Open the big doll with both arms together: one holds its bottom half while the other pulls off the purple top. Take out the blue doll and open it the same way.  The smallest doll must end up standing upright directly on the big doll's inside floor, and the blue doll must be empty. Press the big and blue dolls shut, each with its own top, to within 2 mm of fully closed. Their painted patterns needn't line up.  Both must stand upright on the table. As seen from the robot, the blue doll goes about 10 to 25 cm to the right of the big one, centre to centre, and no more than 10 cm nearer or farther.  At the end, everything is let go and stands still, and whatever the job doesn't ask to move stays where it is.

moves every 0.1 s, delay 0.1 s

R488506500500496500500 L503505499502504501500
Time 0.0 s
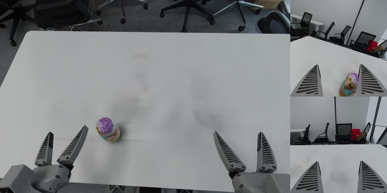C564 R568635283502534594600501498119e542596121 L437637287503536593596471508119e448597123

R475511500501493500500 L505511499504509503500
R467514501501491500500 L506512499505510503500e465496496
R465516500501490500500 L506509500505508502500e461496497
R465515501501490500500 L506509499504508502500
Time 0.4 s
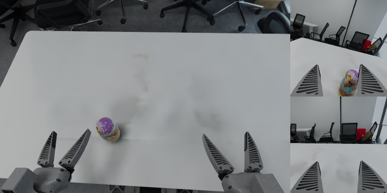C564 R558640283493534594600501507119e545596120 L439641287512531594597474497119e441596122

R465514502501490501500 L505510498503507502500
R465514502502490501500 L505508499503507502500
R465514502502490500500 L505507500504507502500e480502504
R476509501501493500500 L503504500503505502500e483501503
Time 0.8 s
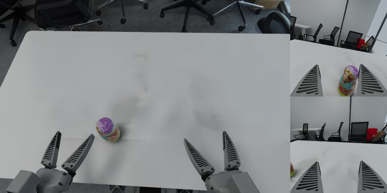C564 R544647284480533592598502521119e550599121 L441645286520527594596477486119e433596123

R476508502501493500500 L504505500503505502500
R469512501502491500500 L504506500503506502500
R465514502502489500500 L503508500504507502500
R476509502501493500500 L503504500503505501500
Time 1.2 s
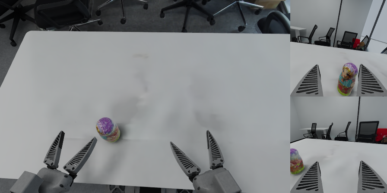C564 R533652284469532590595502531119e553603123 L443648286527524593595480477119e428598125

R476508502502493500500 L503504500503505501500
R470512501502491500500 L504505500503506502500
R466514502502490500500 L503507500504507502500
R477508502501493500500 L502504501503505502500
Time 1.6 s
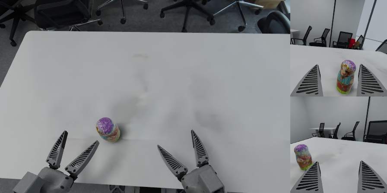C564 R522657284459531586591502542119e556608127 L444650285534521592594483469119e425600127

R476509502501493500500 L502505501503505502500
R469513501501491500500 L504506500504506502500
R466515502502490500500 L503508500504507502500
R477508503502493500500 L502505500503505502500
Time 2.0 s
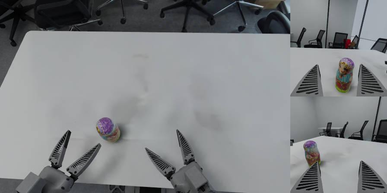C564 R511663285450530581586502552119e559613132 L446653285541518589591486461119e421603130

R477508502502493500500 L502504500503505502500
R470511501502491500500 L504506500503506502500
R466514502502490500500 L503508500503507503500
R477509503501493500500 L502505500503505502500
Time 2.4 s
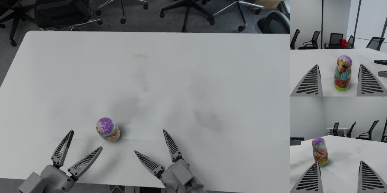C564 R499668285441529576579502561119e560619137 L447656284548516587588490454119e418606134

R478509503501493500500 L502505500503505502500
R471513501501491500500 L504507500504506502500
R468513502502491500500 L504507500504506503500
R477508504502493500500 L503505501503505502500
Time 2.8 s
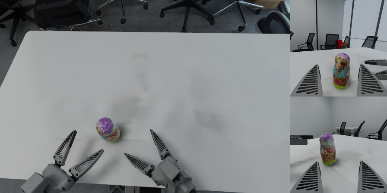C564 R489673285433528569572502569119e561624144 L448659284554513583584494447119e415609138

R481506503502494500500 L504504500502504502500
R482506502502495500500 L503504500502504501500
R483506502501495500500 L504504499502504501500
R486505502501496500500 L503503500502503501500
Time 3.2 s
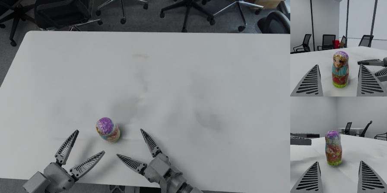C564 R481677285428527564566501575119e561628150 L449661283558512581581497442119e413611141

R489503502501497500500 L502502500502503501500
R491502501501497500500 L502502500
R492501502 L502501501
R493501501501498500500 L502500500501502500500
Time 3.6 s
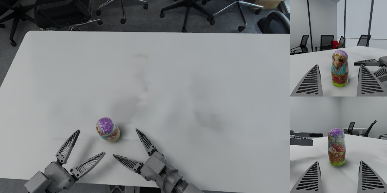C564 R477679286425527561563501578119e561630153 L450662283560511579580499440119e412612143

R494501501 L502501500
R494501501501498500500 L501500500
R493501501 L502499500501501500500
R495500501501498500500 L502500500
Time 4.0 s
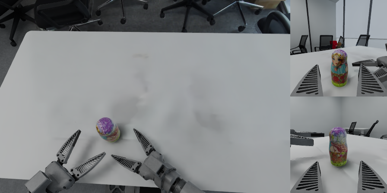C564 R474680286424526559562501579119e560631155 L450662283561511578579499438119e412613144

R497499501
R499498501
R499498500 L501499500
hold
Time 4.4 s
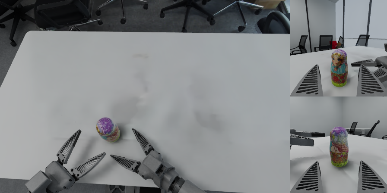C564 R473680286423526558561500580119e560631156 L450663283562511578578500438119e412613145

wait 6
R488502509 L509500512
R478503517 L517500522
R481504519 L515500522
R485503517500501500494 L511500519500500501494
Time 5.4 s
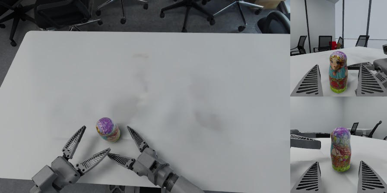C564 R468680289422526558560500580119e557633160 L455662288562510578578499438119e412616147

R486504514499501500494 L510502517500500501494
R488504513499501500488 L509502515500500501488
R490504511500501499489 L507502512500500501488
R493504509500501499494 L505502510500500501488
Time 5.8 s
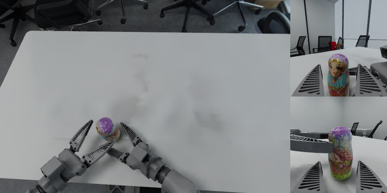C564 R462681294422525558560500580104e554635165 L459662294563509577578500437105e413619151

R494503508 L504502509499500501488
R496503506 L503503507499499501490
R496503505 L503502506
R497504505 L503502505
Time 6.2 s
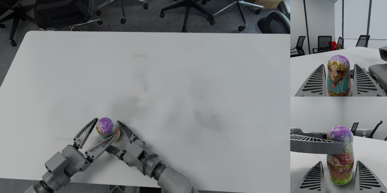C564 R459681296423525558560500580101e552636167 L461662297562510577578500437088e413620153

R497504505 L502502505
R497503505 L502503505
R498503503 L501503504
R500503502499500500494 L500503502499500501494
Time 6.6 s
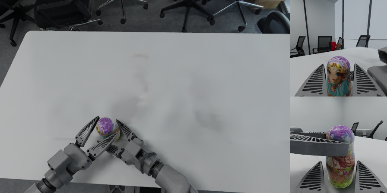C564 R458681298423525558560500580101e551636169 L463662298562509578578500437088e413621154

R501503501499500500494 L499503501499500501494
R501502501499500500488 L499502501500500501488
R502503501499501500488 L499502501500500501488
R502503501499501500488 L499502501500500501488
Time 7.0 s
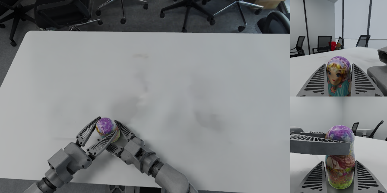C564 R457681298422525558560500580088e550636169 L463662298563510577578500437075e413621154

R502502501500501500488 L499502500500500501488
R502502500500500500494 L499502500500500501494
R501502500500500499494 L500502500500500500494
R501502500500500499494 L499502500499499500494
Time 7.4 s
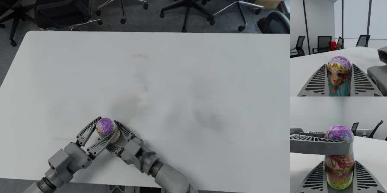C564 R457681298422525558560500580085e550636169 L463662299563510577578500437072e413621154

R501502500500500499504 L499502500499499500504
R501502500
R501502500
hold
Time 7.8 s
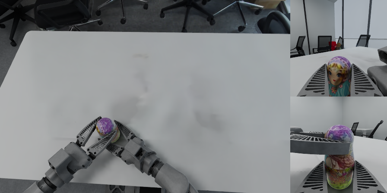C564 R457681298423525558560500580085e550636169 L463662299562510578578500437073e413621154

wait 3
L499494500
L500488500
L500475500
L500466500
L500461499
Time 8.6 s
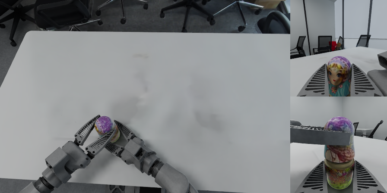C564 R457681298423525558560500580085e550636169 L463656299562511578578501438073e412619152

L501459499
L502464499
L502470499
L502483499
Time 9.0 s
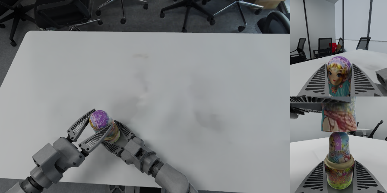C564 R457681298423525558560500580085e550636169 L463642299562511578578501438073e410616148

L502493499
L501497500
L501497500
L501497500
L501498500
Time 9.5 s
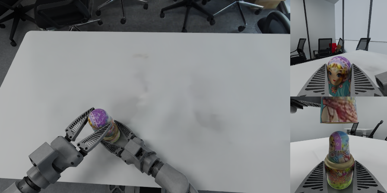C564 R457681298423525558560500580085e550636169 L463640299562511578578500438073e410615148

hold
hold
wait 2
R501502500500500500525 L488500506
R501502500500500500525 L476500512
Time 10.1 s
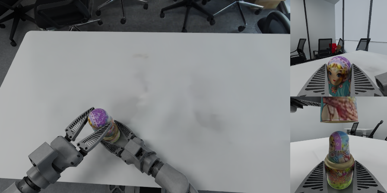C564 R457681298423526558560500580089e550636169 L462639299562511578578500438073e409615148

R500492500501500501517 L469501516
R499482500503500503500 L468501517
R500479499503500504500 L467501518
R499487498501500503500 L480500512
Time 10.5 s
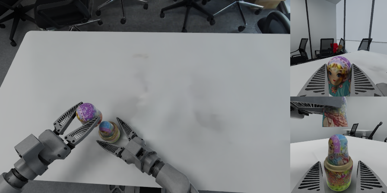C564 R458678299423523559560499580109e551636169 L450640305562511578578500438073e405616154

R499484498502500504500 L481503512
R499478497503500505500 L474507514
R499474497504500506500 L467508518
R499482497502499504500 L477503513
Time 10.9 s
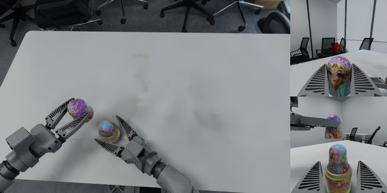C564 R458671299422517560561500579109e551635167 L441643310562511578578499438073e402618160

R499486498502499503500 L483511510
R500487498502500503500 L484523509
R500485498502500504500 L483530510
R500489498501500503500 L488519508
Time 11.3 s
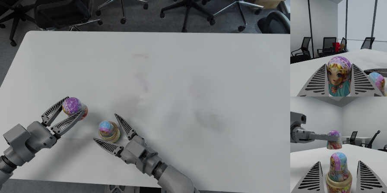C564 R458666298421512560560500580109e551635167 L434650314562511578578499438073e401620167

R499494499500500501494 L494521505
R499497498500499501494 L498531502
R499500498500499501488 L499536501
R499499499500500501488 L499525502
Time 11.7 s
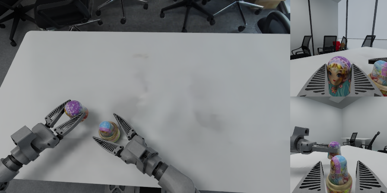C564 R458664298421511560560500580100e551635166 L431661316562511578578499438073e401623173

R499497500500500501488 L500520502e497502514
R499498500500500500488 L501519501e496501513
R499500500500500500488 L498517501
R499501499500500500488 L498512502
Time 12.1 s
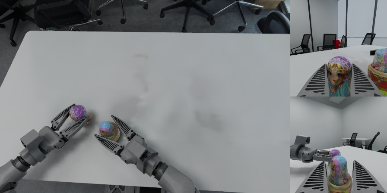C564 R458663298421510560560500580079e551635166 L431670316562511578578499438073e402624177

R499501499500500500488 L501510501
R500499500500500500488 L502509501
R500499500500500500488 L502508500e495498509
R500500500500500500488 L502507500e494497508
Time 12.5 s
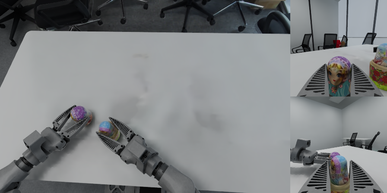C564 R458664298421510560560500580059e551635166 L431675316562510578578499438073e402625180

R500501499500500500488 L497505501
R500501499500500500488 L498504501
R500501500500500500488 L500503501
R500501500500500500494 L501503501
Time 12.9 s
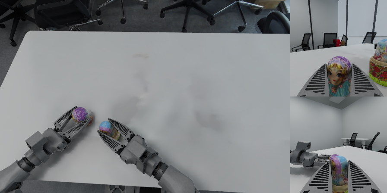C564 R458663298421510560560500580049e551635166 L431677316562511578579500438073e401625182

R500501500500500500494 L502502501
R500501500500500500494 Le496498504
R500501500500500500504 L502500499e496498503
hold
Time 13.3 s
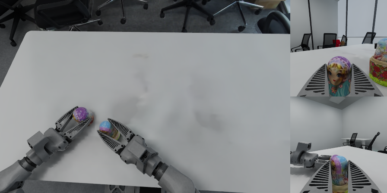C564 R458663298421510560560500580049e551635166 L431678316562510578578500438073e401625183

hold
hold
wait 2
R500493500 L500500500500500500528
R500485500 L500501500500500500528
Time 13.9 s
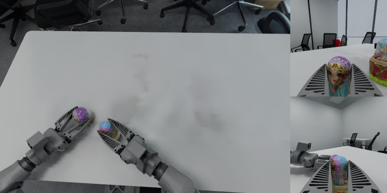C564 R458663298421510560560500580049e551635166 L431678316562510578578500438077e400624183

R500476499 L498488497500501500517
R500472499 L496475495
R500467499 L493461491
R501463499 L493455488
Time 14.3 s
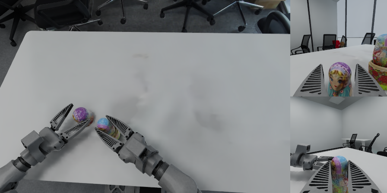C564 R458654298421510560561500580049e551634164 L429670315562510578578501437099e398622179

R510471499 L509466484
R519481499500501500500 L525480481498501501500
R521489500 L525487483e499487475
R521495498500502500500 L528496485498501501500
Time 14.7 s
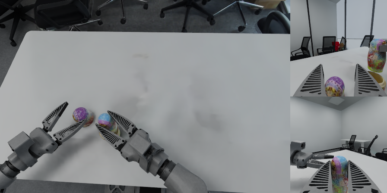C564 R463644298421510561561500579049e552634162 L433657310562511577578501437099e396616167

R524500499 L533503486497501501500
R525501499500502501500 L537506485497502501500
R515499499 L524505490
R515499498500502500500 L524504491
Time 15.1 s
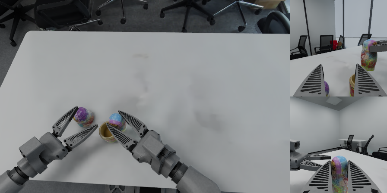C564 R472644298423511563564500577049e555633159 L445656305563513576577501436099e396613161

R521498499 L531504489498501501500
R525499499501502500500 L537505486497501501500
R516499499 L524504490
R515499498500501501500 L524504490498501500500
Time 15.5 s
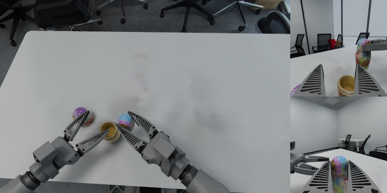C564 R480645298425511566566500575049e557631156 L456657301564516575576501435099e398613157

R521499499500502501500 L530504489498501501500
R525500499501503500500 L536504487498502501500
R515499498 L523503491
R515501498 L523504491498501501500
